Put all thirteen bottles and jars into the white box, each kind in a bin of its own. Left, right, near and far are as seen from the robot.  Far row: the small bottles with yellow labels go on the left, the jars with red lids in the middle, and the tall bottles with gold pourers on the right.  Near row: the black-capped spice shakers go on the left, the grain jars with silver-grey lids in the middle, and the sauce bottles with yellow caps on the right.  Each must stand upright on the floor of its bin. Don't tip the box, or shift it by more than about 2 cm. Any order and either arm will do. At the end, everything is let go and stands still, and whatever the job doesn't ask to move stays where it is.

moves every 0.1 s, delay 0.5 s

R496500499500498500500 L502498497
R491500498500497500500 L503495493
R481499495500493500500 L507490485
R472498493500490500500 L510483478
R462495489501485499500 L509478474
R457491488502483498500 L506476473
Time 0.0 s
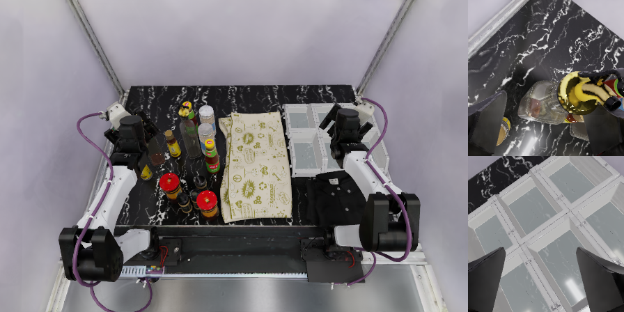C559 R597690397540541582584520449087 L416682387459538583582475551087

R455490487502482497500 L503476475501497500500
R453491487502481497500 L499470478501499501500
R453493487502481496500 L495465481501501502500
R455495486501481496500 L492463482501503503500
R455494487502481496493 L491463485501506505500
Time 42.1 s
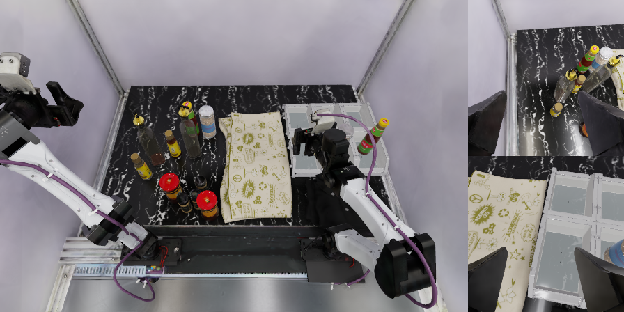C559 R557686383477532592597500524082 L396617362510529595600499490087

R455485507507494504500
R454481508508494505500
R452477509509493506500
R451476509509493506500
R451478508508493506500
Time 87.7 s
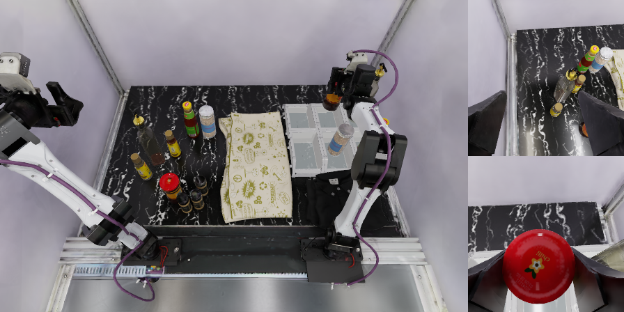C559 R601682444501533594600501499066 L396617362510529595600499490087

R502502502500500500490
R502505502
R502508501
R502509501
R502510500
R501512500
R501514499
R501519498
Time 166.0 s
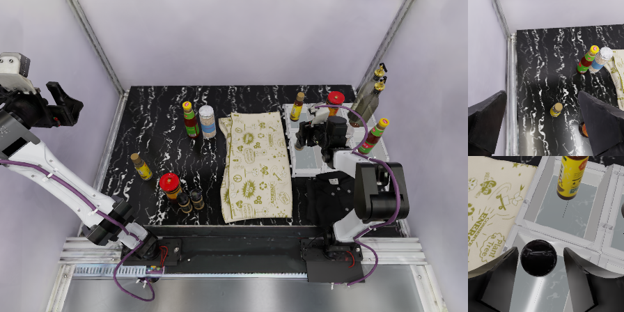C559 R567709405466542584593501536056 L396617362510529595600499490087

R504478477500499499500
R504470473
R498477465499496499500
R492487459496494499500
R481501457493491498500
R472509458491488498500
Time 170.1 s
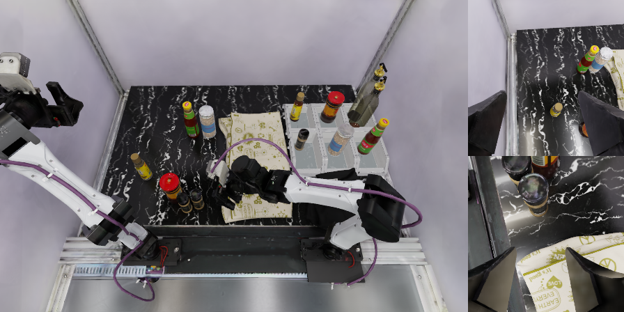C559 R485703335421559517522502598060 L396617362510529595600499490087

R487495504502500503500
R488495504502500502500
R488495505
R489495505
R489496504
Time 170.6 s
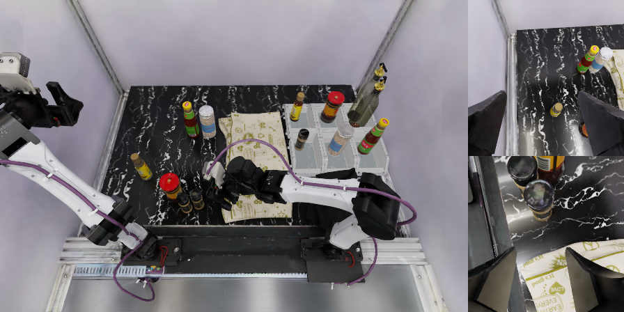C559 R483703335421559515520502598061 L396617362510529595600499490087

R491497504
R494498502
R498498503
R500498502
hold
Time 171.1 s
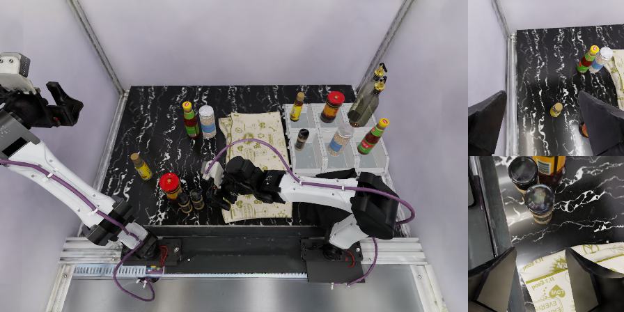C559 R481703335420559515520502598061 L396617362510529595600499490087

hold
hold
R493500502501500502500
R485501504501500503500
R473509506501500503500
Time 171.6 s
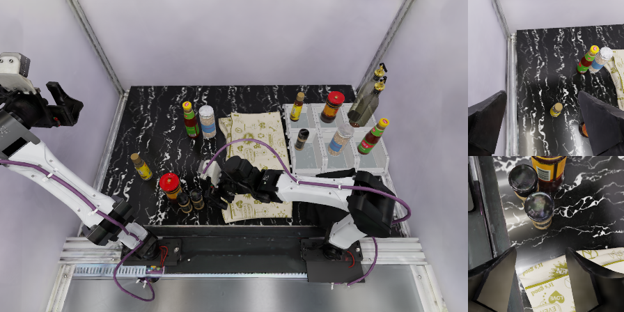C559 R480702335420558516520501598061 L396617362510529595600499490087

R465517506
R463523506
R464525506
R471517506
R477511505
R489506502499502501500
R497504499498501500500
R501503498
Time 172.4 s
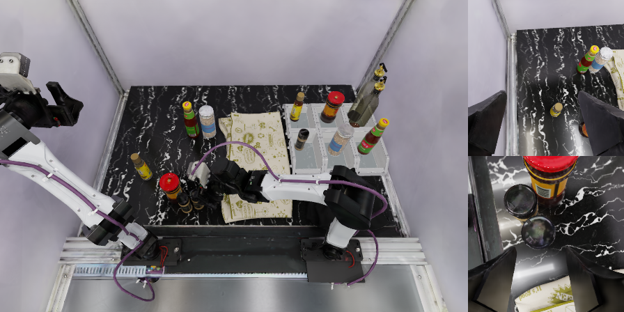C559 R468709338419557516519499598061 L396617362510529595600499490087

R502503498
R502503498
R502503497
R502504498
R502503497498501499460
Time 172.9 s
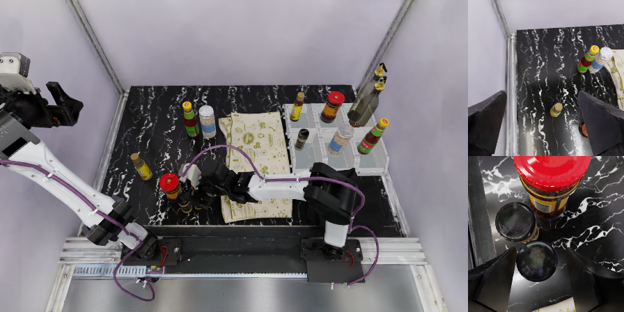C559 R463712339419556517519499598061 L396617362510529595600499490087

R502503498498501499460
R502503498499501499460
R502503498499500499461
R502503498499500499461
R502503498499500499461
R501498498500500500490
R500492499500500501490
R508475498
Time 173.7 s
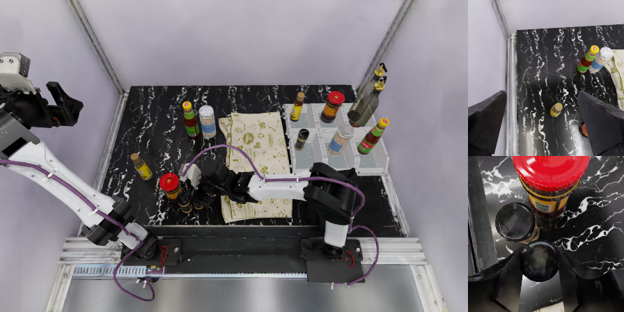C559 R463712339419556517520500598040 L396617362510529595600499490087

R516458498501500502490
R522450502501504502490
R522442509502508504490
R521440516503512506490
R524445523502516505490
R529450528502519504490
R534452531502522503490
R539456532503523504490
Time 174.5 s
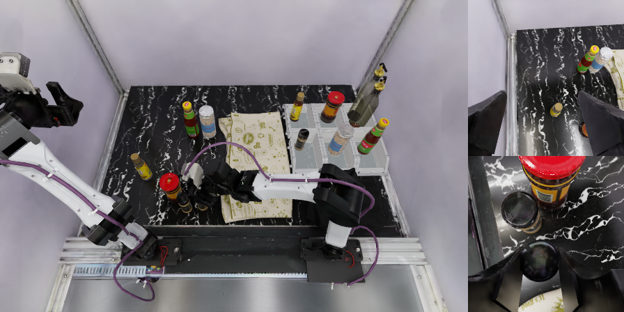C559 R468706337421559517522501598040 L396617362510529595600499490087

R543460532504523504490
R542465530504522504490
R546473530503523503490
R549483528502523501490
R550490527501522500490
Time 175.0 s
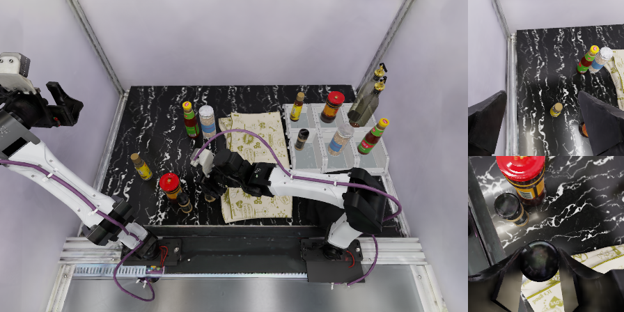C559 R477694343425559531540502592040 L396617362510529595600499490087

R552494527501523500490
R553494526502523500490
R551493525502522500490
R552493525502522500490
R553492526502523500490
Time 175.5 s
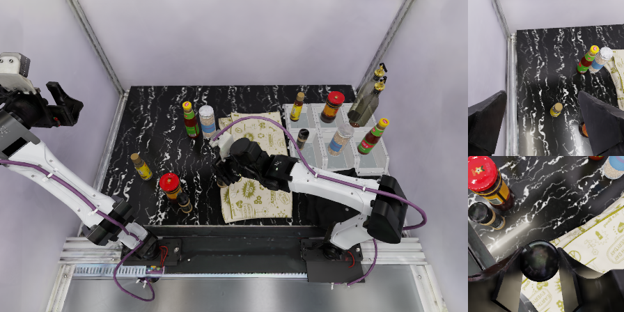C559 R491684352434556550561502579040 L396617362510529595600499490087

R552494525502522500490
R554496524502522500490
R554496523502522500490
R553496522502522499490
R553495522502522499490
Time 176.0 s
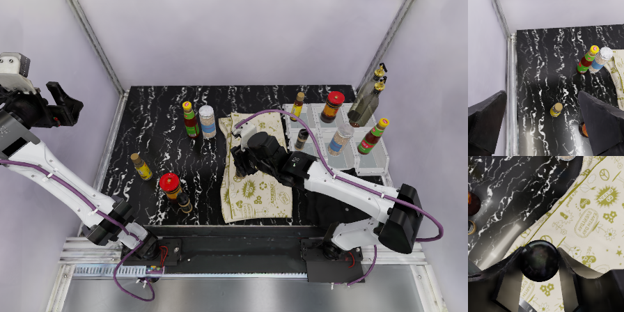C559 R507682360448556564578502562040 L396617362510529595600499490087

R553495522502522499490
R553496522502522499490
R554495521503522499490
R554495521503522499490
R552495520503522499490
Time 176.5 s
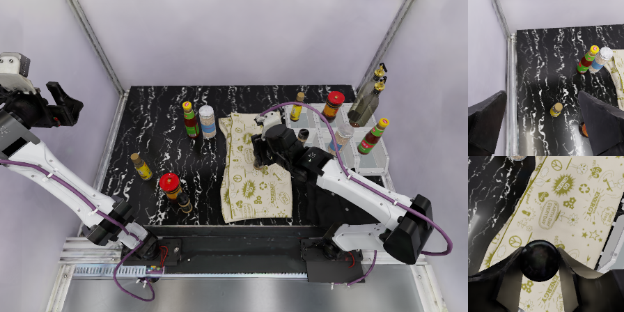C559 R524681368465557574591502542040 L396617362510529595600499490087

R553496520502522499490
R554496520502522499490
R552496520502521499490
R552499521502522498490
R549502521502521498490
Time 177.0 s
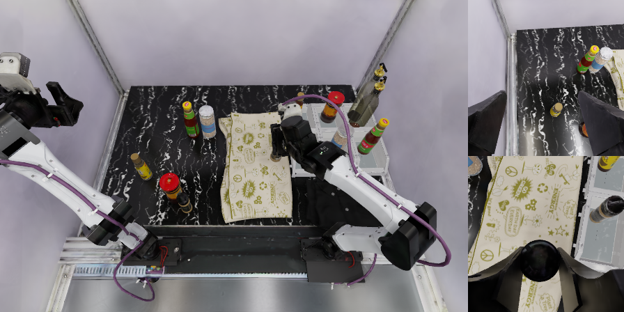C559 R541680376484557581598502518040 L396617362510529595600499490087

R546504520501520498490
R537501517502516498490
R532499516503514498490
R527497515504512498490
R526496515504511498490
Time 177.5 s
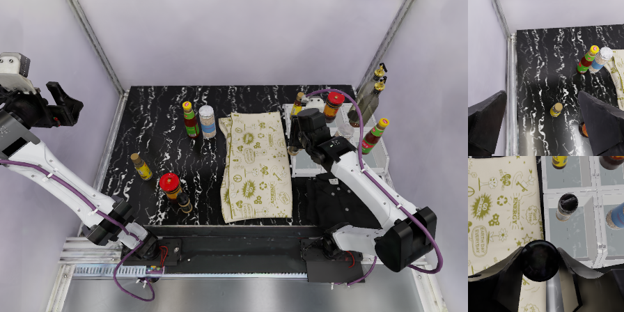C559 R556681381502558582600502496040 L396617362510529595600499490087

R524494515505510499490
R521493514505509499490
R519491514506508499490
R517491514506508499490
R517491514506508498490
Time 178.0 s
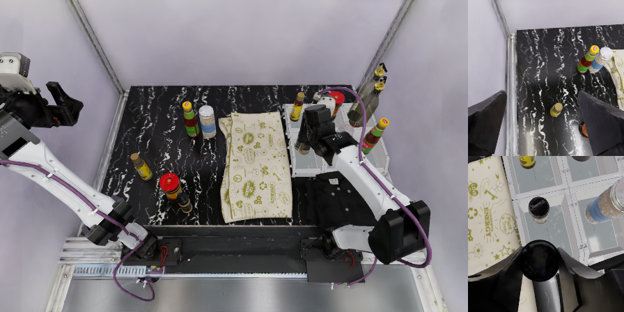C559 R567686385516561578598500480040 L396617362510529595600499490087

R518490513506508498490
R518490513506508498490
R516488512506507498490
R513488511506506498490
R511487510506505499490
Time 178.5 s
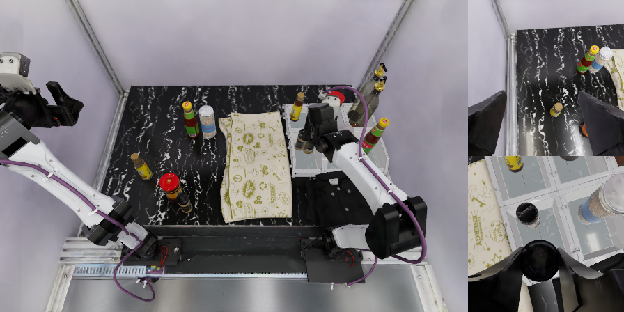C559 R571688387521561576597500474040 L396617362510529595600499490087

R510486509506504499490
R510485509506504499490
R510486509506504499490
R509486509506504499490
R506489507505502499490
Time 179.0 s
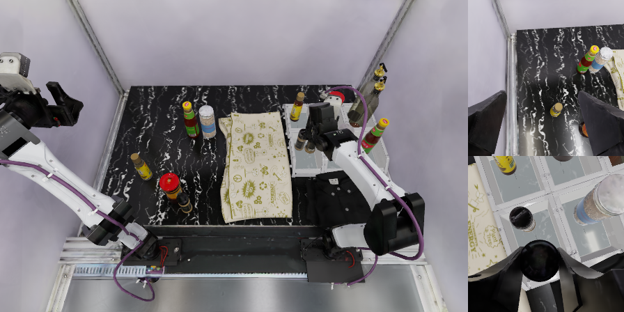C559 R573689388523562575596499471040 L396617362510529595600499490087

R503494504503501499490
R501498501
hold
hold
hold
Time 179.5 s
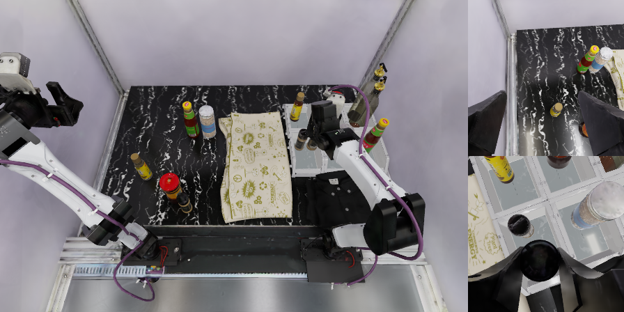C559 R575686391526558577595500468040 L396617362510529595600499490087

hold
hold
hold
hold
hold
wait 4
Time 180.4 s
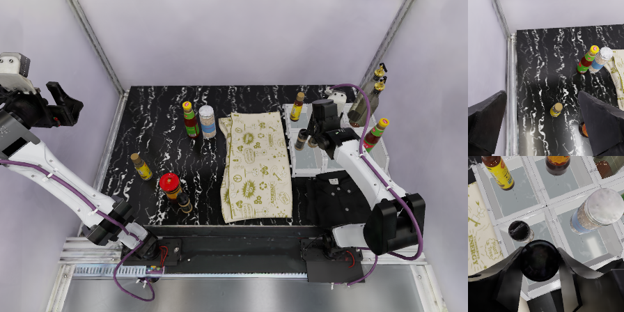C559 R576685391527556578594500467040 L396617362510529595600499490087

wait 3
R499508501
R499514504
R498526505
R498539506500500501490
R498551505
R498555506
R497547508501500501490
R496539511504500501490
R496532510504500502490
R497528507503500501490
R498528504
R498530501
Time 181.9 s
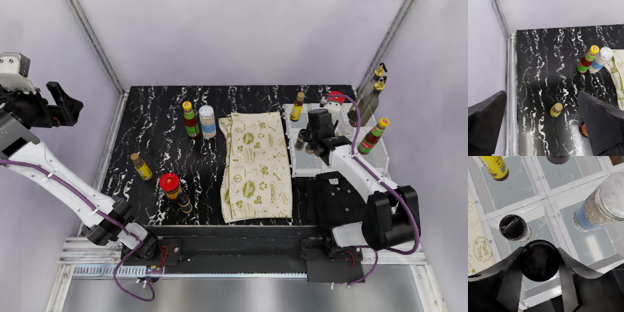C559 R576698392527558577594499467040 L396617362510529595600499490087

R499527495497499500490
R500522490494499499490
R500514491494499500517
R500512492495499500517
R500511492495499500516
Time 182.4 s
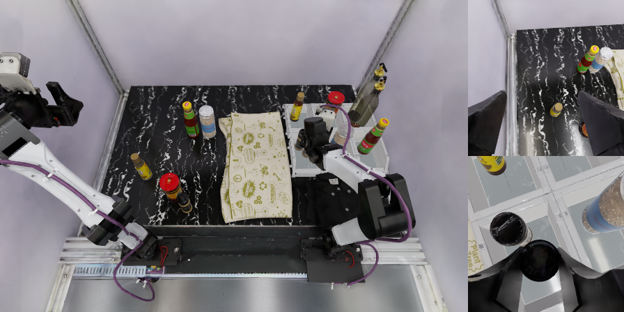C559 R575709394527556578594500467040 L396617362510529595600499490087

R500511492495499500500
R500511492495499500500
R500511492495499500500
R499511492496499500500
R497500490
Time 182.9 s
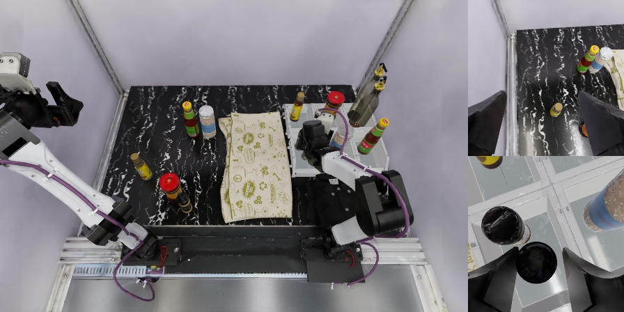C559 R575712393527557577594500467056 L396617362510529595600499490087

R495488488499499500500
R491477480501498500500
R486466476504497501500
R477466473505494501500
R473473471504493500500
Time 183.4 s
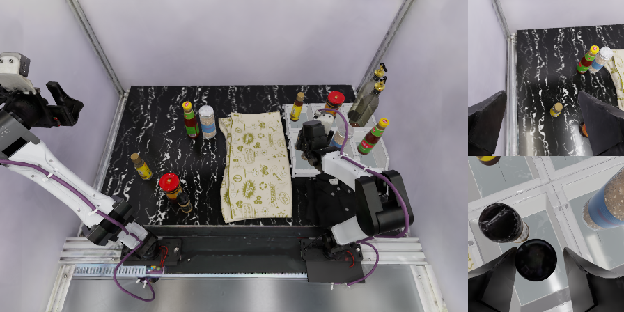C559 R576713392527559576595499467056 L396617362510529595600499490087

R469485477502490498500
R467494484501488497500
R463499495502485497504
R460500503503483497500
R464500506503484498500
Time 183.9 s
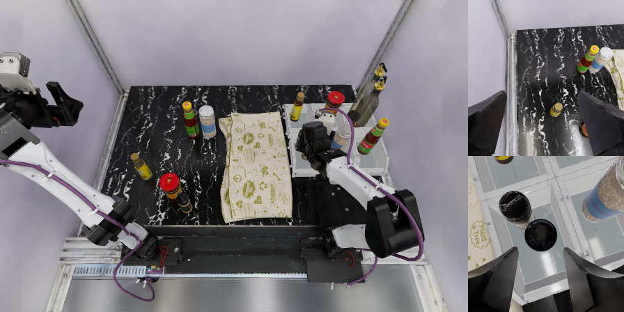C559 R570701385520555581597502475056 L396617362510529595600499490087

R459500513504481499507
R455498517505479500507
R456495518506480501505
R451491521508478502507
R447486524509477504507
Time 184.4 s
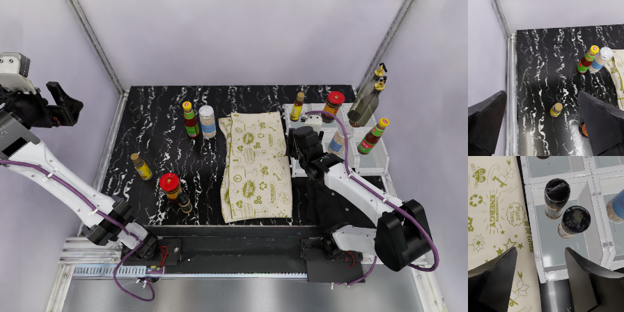C559 R557698382507553584600500492059 L396617362510529595600499490087

R448483525510479504506
R445481526510478505507
R443481526511477505506
R446481524510478506500
R445482524510477506500
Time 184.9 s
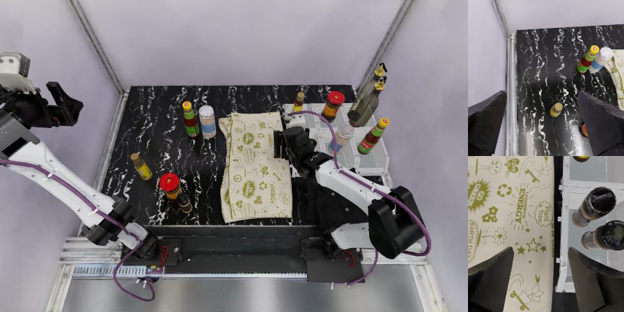C559 R545702386490553584599498514072 L396617362510529595600499490087

R443482523510476506500
R444481523510477506500
R442481523510477506500
R441481522510476506500
R443482521509477507500
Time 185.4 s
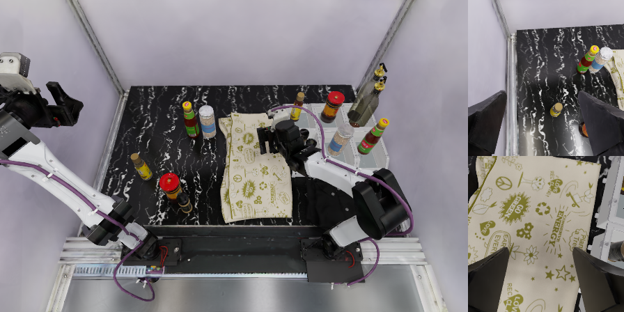C559 R530702393470550581594499535078 L396617362510529595600499490087

R442483520509476507500
R441484519508476507500
R441484519508476506500
R443484517508478506500
R449486513507480506500
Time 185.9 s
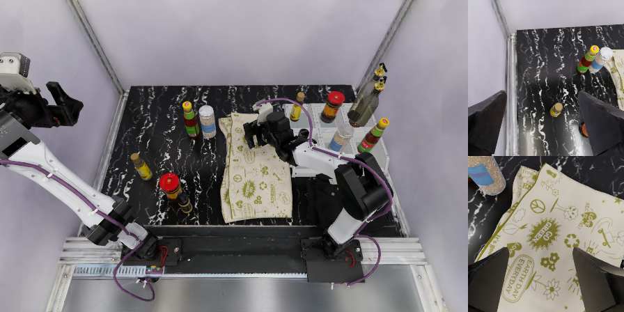C559 R517702401452545575584500554078 L396617362510529595600499490087

R455488509506482505500
R466489505505486504500
R470490503504488504500
R473492501504489503500
R473493502503490503500
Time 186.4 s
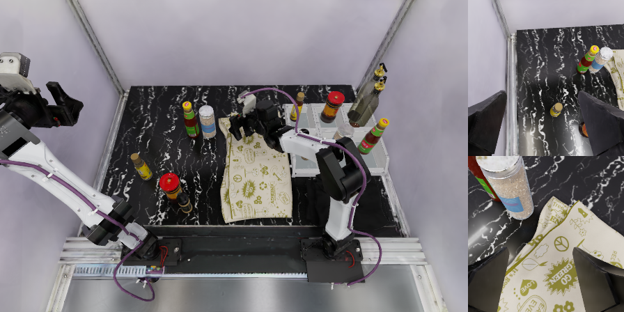C559 R499700410433539563569501572078 L396617362510529595600499490087

R475496501502491502500
R477497500502492501500
R478498499501492501500
R478498499501492501500
R479498499501493501500
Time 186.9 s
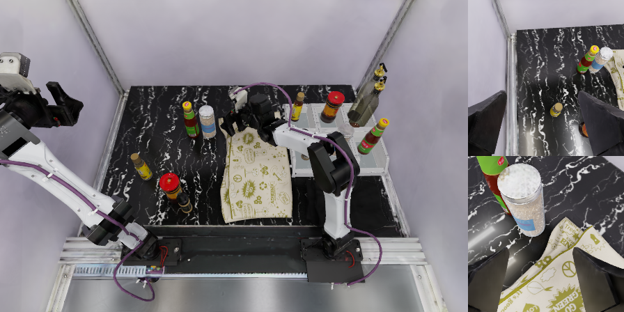C559 R492698413426535557561501579078 L396617362510529595600499490087

R481499498501493501500
R483499496501494501500
R485498496501494502500
R486498496501495502500
R486497496502495502500
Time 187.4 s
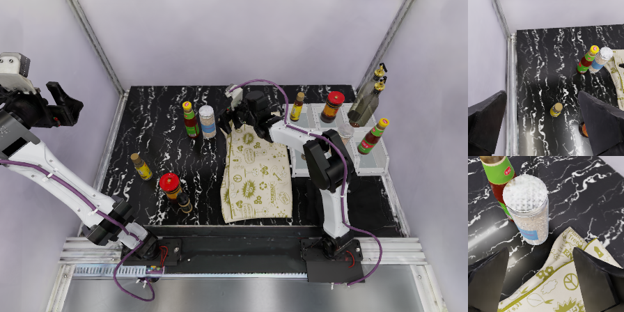C559 R488698415423535554557501582078 L396617362510529595600499490087

R487497497502496502500
R489497497502497501500
R492496498502498501500
R496495501
R499495502
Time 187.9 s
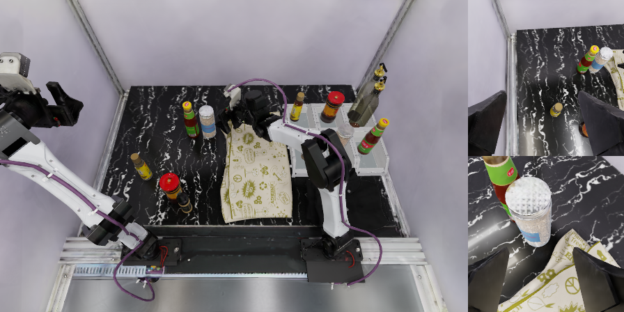C559 R487699415422535552556501583078 L396617362510529595600499490087

R500496503
R501499502
R501500502
R501500501
hold
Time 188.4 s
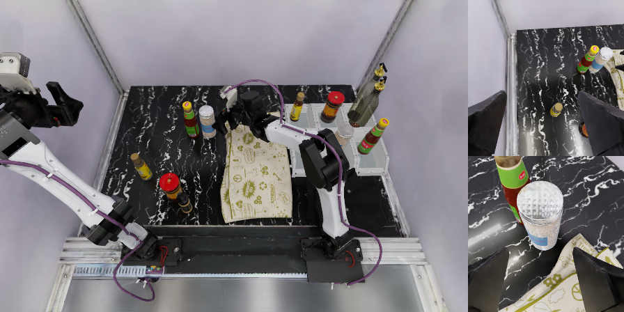C559 R484698414420534549553501585078 L396617362510529595600499490087

R502501501
R502501501
hold
hold
R495506503498500499500
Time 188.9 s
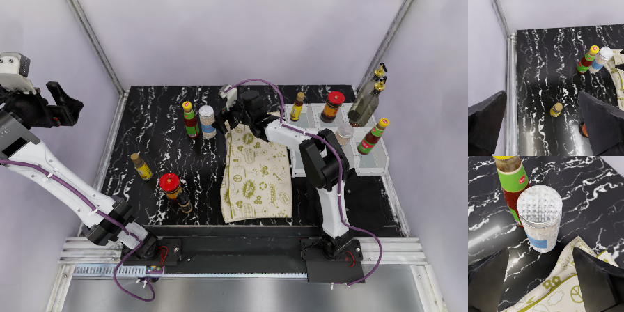C559 R483698414420533550553500585078 L396617362510529595600499490087

R490511506
R479516513497500498500
R472522516496500498500
R467523516496500498500
R467524514495501497500
R475521510495502497500
R483516508495502497500
R492507505497503499500
R497498504499503501500
R500497502499503501500
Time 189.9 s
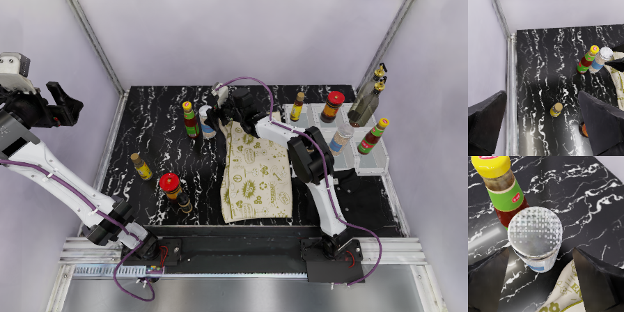C559 R472703421418532548551500586078 L396617362510529595600499490087

R500497501
R500497500
R500497500
R499497500
R499497500499502501460
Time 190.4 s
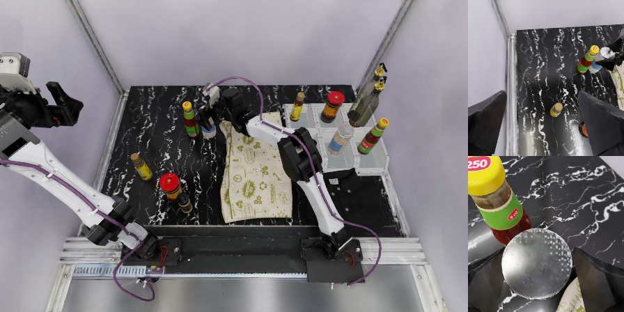C559 R467706424419533548551499586078 L396617362510529595600499490087

R499497500499501500460
R499497500500500500460
R500497500500500500460
R500497500500500500460
R500497500500500500460
R498481502503500503490
R496466504507499505490
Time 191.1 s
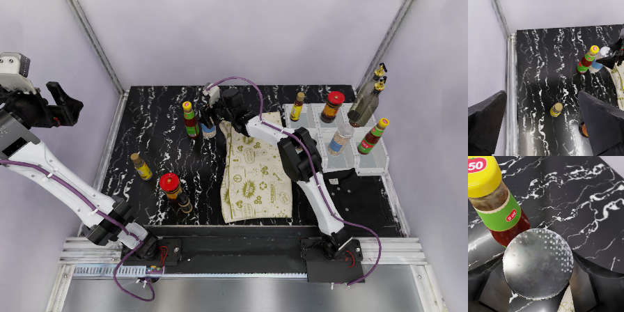C559 R467706424420533549553501585059 L396617362510529595600499490087

R499443501505499505490
R501421499503500504490
R501423499504500505490
R502432499505500505490
R503450498506499505490
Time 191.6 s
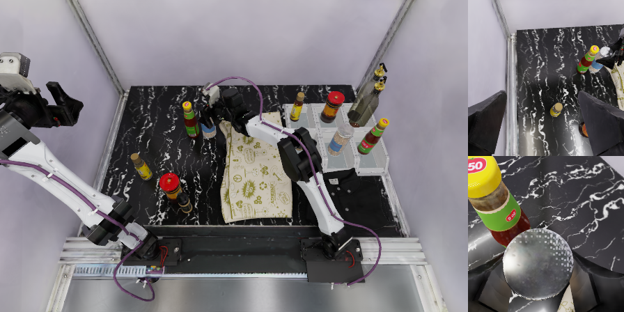C559 R467706424420534549553501585059 L396617362510529595600499490087

R503462497505499504490
R502460499506499505490
R501456500507499506490
R500456500508499506490
R499458500507499506490
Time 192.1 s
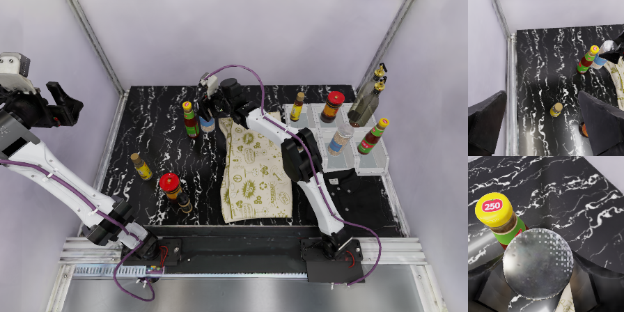C559 R467696425420535549553503585059 L396617362510529595600499490087

R499465500506499505490
R509477496504502503490
R519492491502504501490
R531504485498507499490
R541512484496510497490
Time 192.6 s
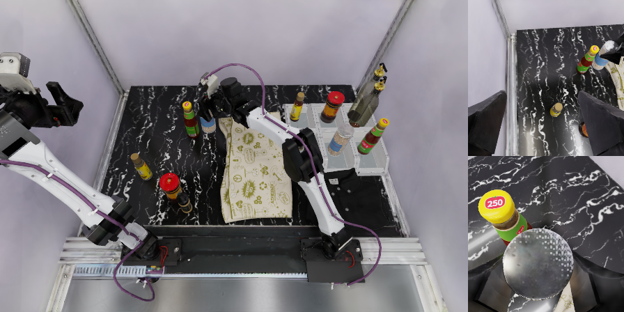C559 R468692424420535549553502585059 L396617362510529595600499490087

R545514488496512496490
R549515492497514496490
R552516494497515496490
R552518494497516496490
R551519493496516497490
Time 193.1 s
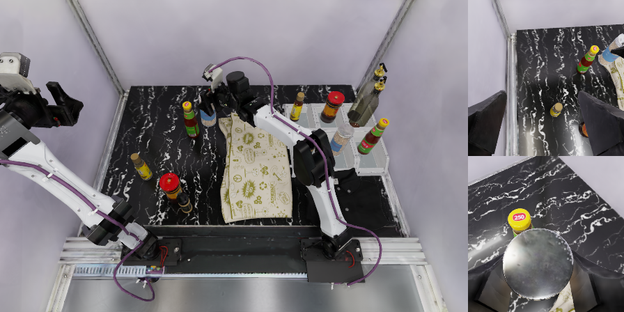C559 R473679417419529552554501584059 L396617362510529595600499490087

R550520492496515497490
R550521492496515497490
R551522492496515497490
R551523492496515497490
R550524492496515496490
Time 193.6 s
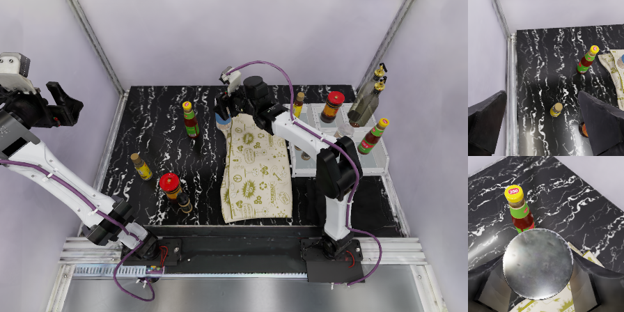C559 R489674410427530561564500577059 L396617362510529595600499490087

R550525492495515496490
R550525491495516496490
R550528491493516496490
R551531490492516495490
R552534490491515495490
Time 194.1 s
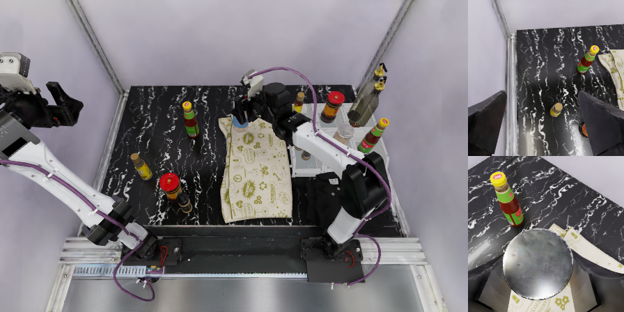C559 R506669403435528571574500568059 L396617362510529595600499490087

R552538489490515494490
R552540489489515494490
R551540489488515494490
R550540489488515494490
R551541489487515494490
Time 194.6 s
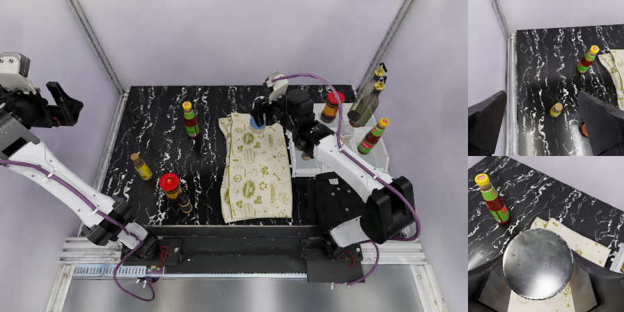C559 R522662396444523580582500557059 L396617362510529595600499490087

R551542489487515494490
R550543490486515495490
R550544491486515495490
R550545492486515495490
R549545493485515495490
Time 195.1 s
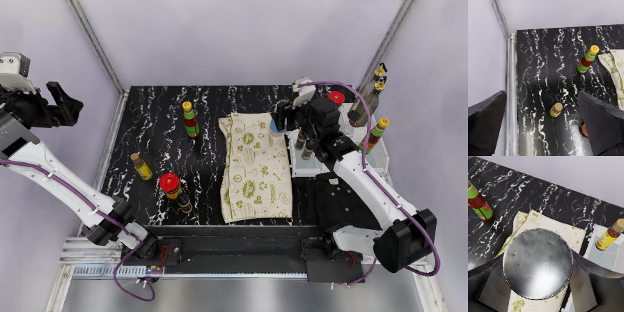C559 R540658389456522587589500545059 L396617362510529595600499490087

R549546494485514496490
R549546495485513496490
R549550499485513497490
R548553501484512497490
R546557507484511498490
